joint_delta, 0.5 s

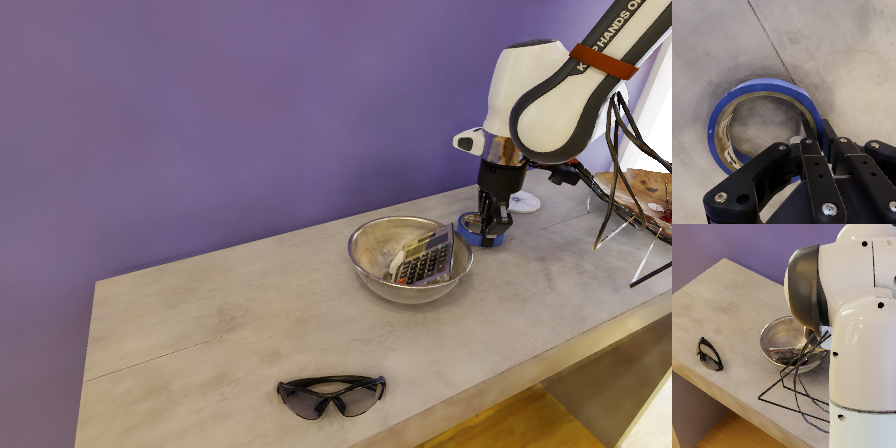R joints 37 37 -13 -120 16 156 -43, 523 214 19, 0 -2 -100, -82 57 -1, 11. Camera 146 761 439, 74 -42 -53, -50 -86 -2

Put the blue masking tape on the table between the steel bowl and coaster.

R500499500500499497499525
